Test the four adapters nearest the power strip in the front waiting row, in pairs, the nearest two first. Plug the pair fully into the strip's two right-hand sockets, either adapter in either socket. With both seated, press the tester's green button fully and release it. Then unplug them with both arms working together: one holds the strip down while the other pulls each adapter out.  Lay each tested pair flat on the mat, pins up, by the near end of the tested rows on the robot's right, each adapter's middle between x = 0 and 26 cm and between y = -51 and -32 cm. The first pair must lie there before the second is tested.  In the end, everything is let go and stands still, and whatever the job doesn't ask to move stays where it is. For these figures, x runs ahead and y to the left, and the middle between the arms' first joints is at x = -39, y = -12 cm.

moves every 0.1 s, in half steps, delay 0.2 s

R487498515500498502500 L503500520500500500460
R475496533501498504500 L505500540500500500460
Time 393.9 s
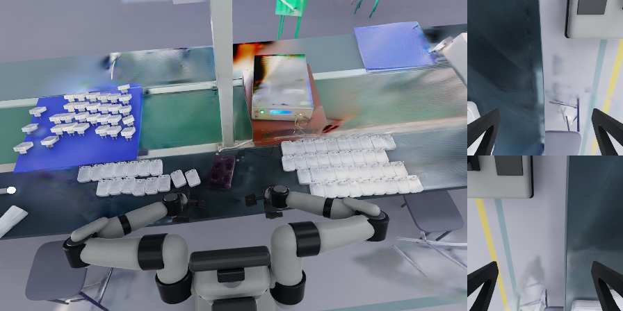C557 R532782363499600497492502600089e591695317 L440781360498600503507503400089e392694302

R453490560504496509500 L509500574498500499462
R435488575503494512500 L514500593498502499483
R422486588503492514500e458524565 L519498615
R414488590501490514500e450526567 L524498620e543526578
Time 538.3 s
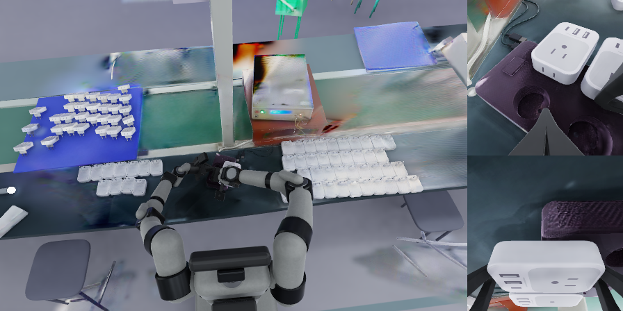C557 R487802410511593534404501529089e548710350 L470802425583549526529502404000e421734334

hold
L500504498
R500500500500500500460 L499508496
R500500500500500500460 L499512496
R502500500500500500460 L499516494
R500500500500500500460 L498516492
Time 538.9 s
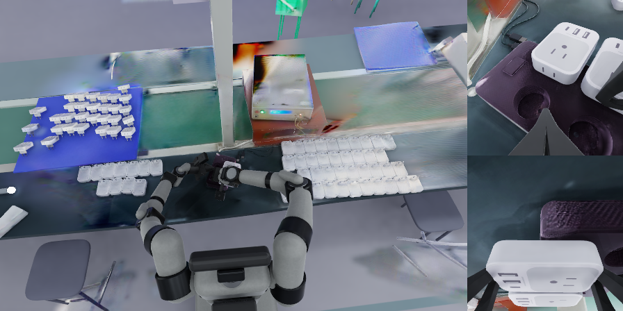C557 R487802410511593534404501529081e548710350 L470802425583549526529502404000e421735334

R500500500500500500460 L498516492
L498514492
L498514492
L498514492
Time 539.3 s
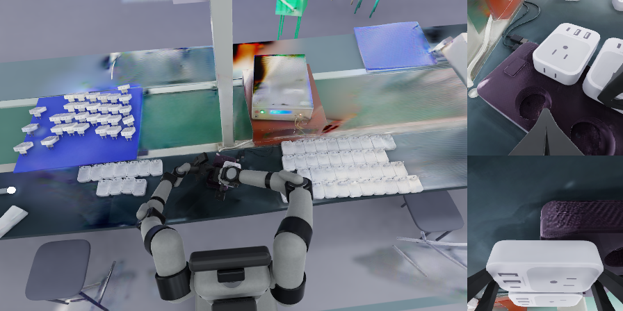C557 R487802410511593534404501529081e549710350 L470802425583548527529503404000e422735334

L498514492
L498512492
L498512492
L498514492
R502490500 L500512492
R500478500 L498512492
R500472500 L498512492
R500464500 L498514492
R500462500 L500512492
R503462503 L498512492
R503464505502502501490 L490498492494500499500
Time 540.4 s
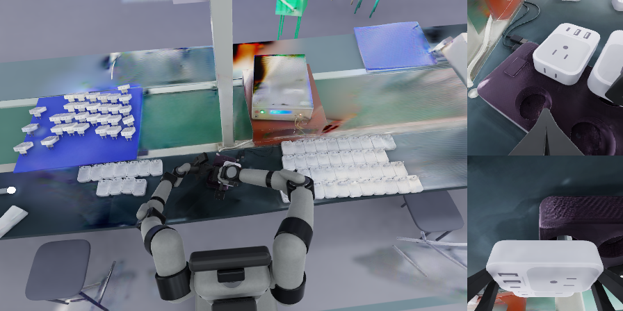C557 R486797409510594534404500528081e550707350 L470802425584548526529503404000e421735334

R503464503505502505490 L484484492491500498500
R505462503513502520490 L473470490478498487500
R510458506521502530490 L465452498468496477500
R520454508528504541490 L466434504459494464500
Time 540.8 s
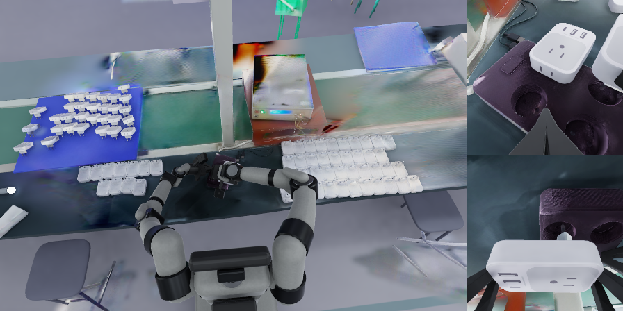C557 R485791409504593537404493527081e555704348 L469802422585547522528493404000e420734333

R525452509534504548490 L469424507454494460500
R529450510537504551490 L487426499451494458500
R534458506535504551490 L510424491453494458500
R539462509533504552490 L525424486453496458500
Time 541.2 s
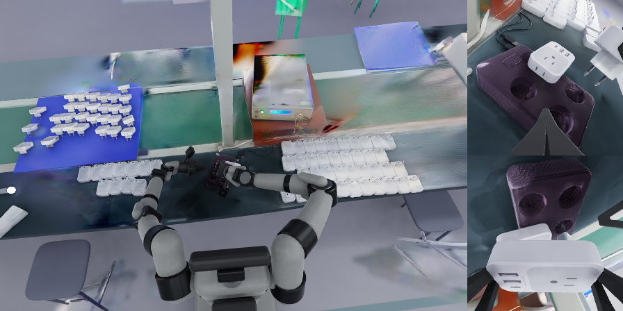C557 R486780410474578557413456520081e567703342 L461791421594530513526454415000e419731334

R541462515535504551490 L529428483451496458500
R544466521535504553490 L532438478449496458500
R542466523535502553490 L535442475451496458500
R544474522532502550490 L538444477451496458500
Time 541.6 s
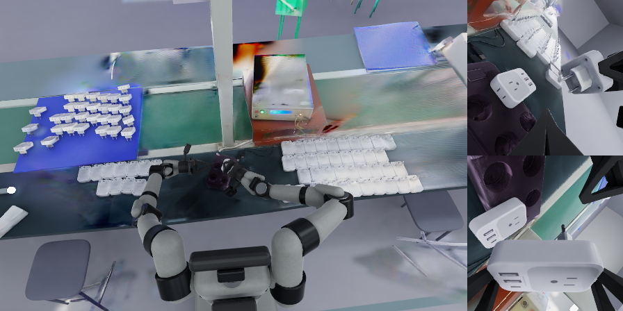C557 R492772413449547572437423505081e577708334 L468779417599504511510421439000e419730335

R546480522532504548490 L537452475449494458500
R539484518526504539490 L544460479455496467500
R532490513518504533490e513584466 L552462484465498471500
R517490510514502523490e515588459 L564464500482498484500
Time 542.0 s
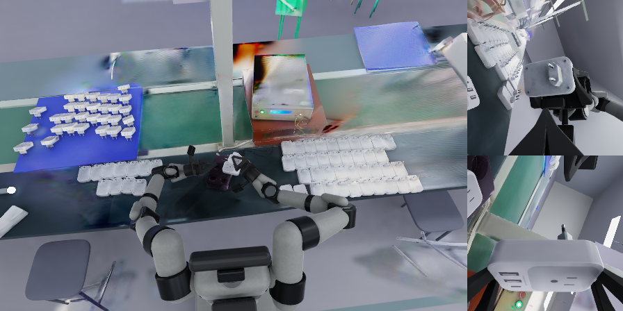C557 R500766418440507579468407484081e581721329 L478768412596478518484405472000e418733332

R512502499508500517490 L569472506492500494500
R505520486497498507490 L556478510
R503506493 L545476508
R500490500e503518487 L522484505
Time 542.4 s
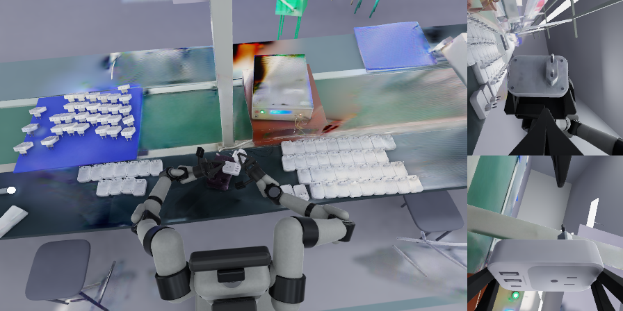C557 R502767418440498580477405481081e582731325 L488765412595476520480404479000e418735332

R501488504e503518487 L507488504
L503490503
R501510496 L503490503
R503496503 L503490503
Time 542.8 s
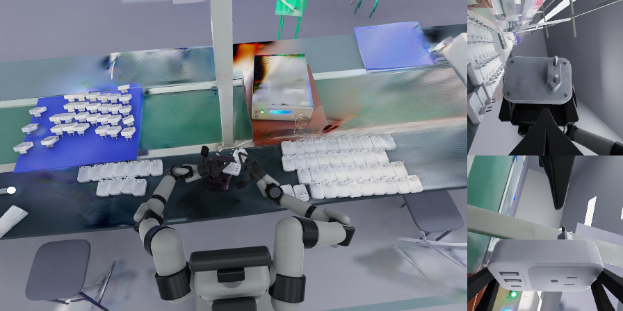C557 R501765418439497579477405479081e583734323 L490764412595475519479404479000e420736332

R506494507 L501490504
R503496503 L501494504
L500496502
hold
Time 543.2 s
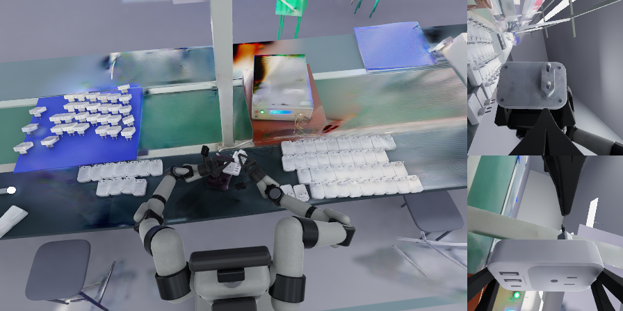C557 R502764419440497580477405479081e583734323 L490763413595475519479405479000e420736332

hold
hold
hold
hold
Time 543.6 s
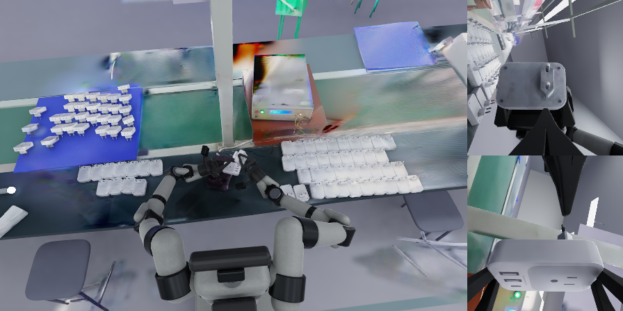C557 R502764418440497580477405479081e583734323 L490763413595475520479405479000e420736332

hold
L500500500500500500538
L500500500500500500538
L500500500500500500530
L500500500500500500510
hold
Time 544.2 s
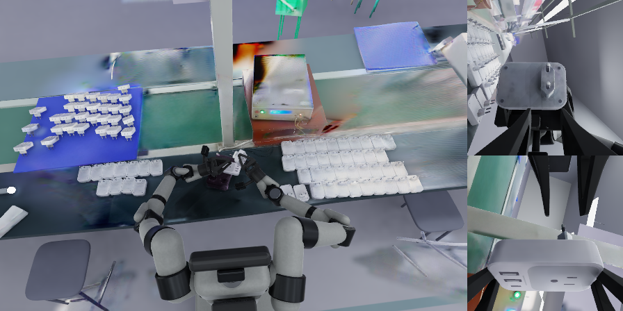C557 R502764418440497580477405479081e583734322 L491763413595475520479405479037e420736332

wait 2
L510496508
L522492515
L532484523
L533482527
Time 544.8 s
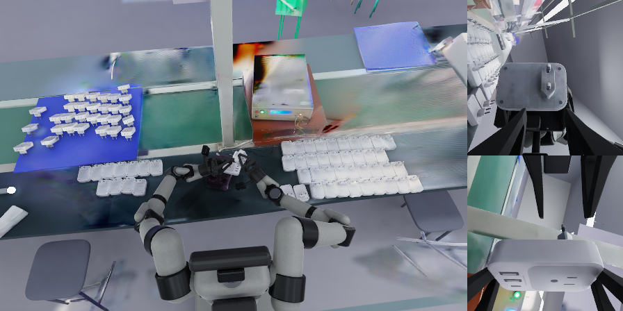C557 R502764418440497580477405479081e583734322 L494762414595474520478405479037e422735334

L525484527
L522486522
L511492512
L503494503
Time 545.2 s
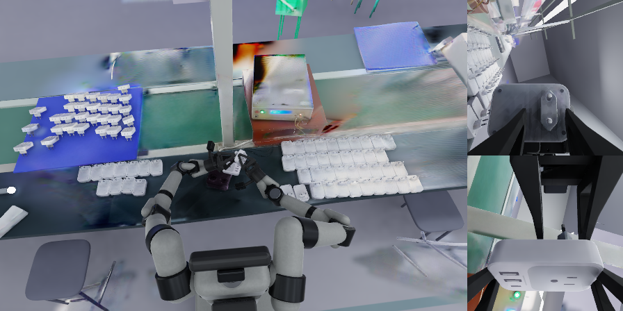C557 R502764418440497580477405479081e583734322 L498761419595475520479405478037e427734337

hold
hold
hold
L496496499500500498463
L496492499500500498463
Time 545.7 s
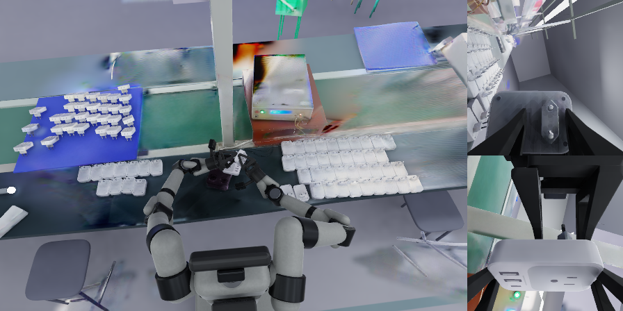C557 R502764418440497580477405479081e583734322 L499760419595475520479405478030e428734338

L498494499500500500477
L498494500500500500487
L498496500500500498487
L498498500500500498487
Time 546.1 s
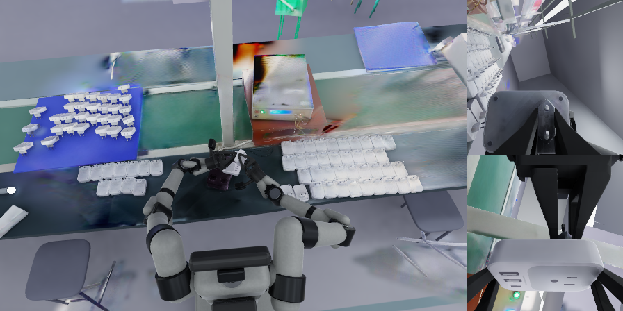C557 R502764418440497580477405479081e583734322 L499759419595475519479405478014e427734338

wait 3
R502502501500500500514
R502502501500500500509
R502504500500500500509
hold
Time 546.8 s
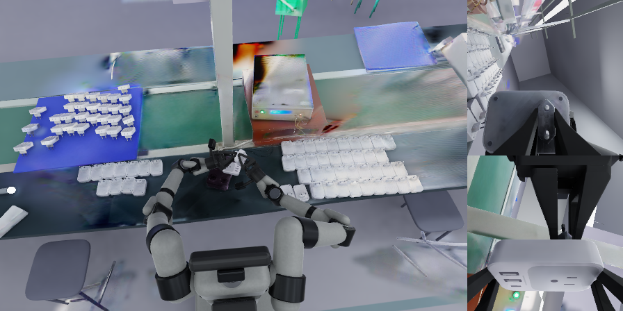C557 R502764419440497580477405479086e583734322 L499759419595475519479405478014e427734338

hold
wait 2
R510496489500500498500 L493500506
R525492482497498497500 L486500509
R531476483491496479500 L484510510503502505490
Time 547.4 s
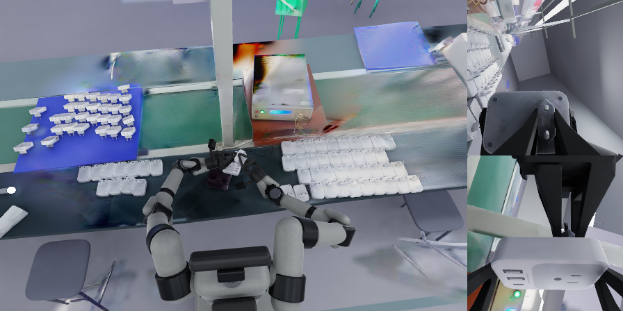C557 R502764418440497580477405479089e585732322 L498759419594474520478405478014e428733338

R527462485483494463500e546422477 L490512511510506508490
R521432495482490449500e543394482 L505532503521510520490
R525422500480490443500 L519550493531512528490
R525430500476490440500 L549550472541514536490
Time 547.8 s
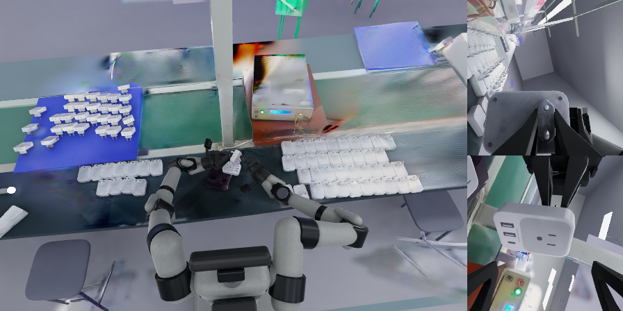C557 R506758414437518575458410486089e590719319 L494765421597481516486405473014e430731340

R520420506478488441500 L572546455546516540490
R519418520478488441500 L583538442546516540490
R520416532480488441500 L578542439547516542490
R518422543480488441500 L576538439547516544490
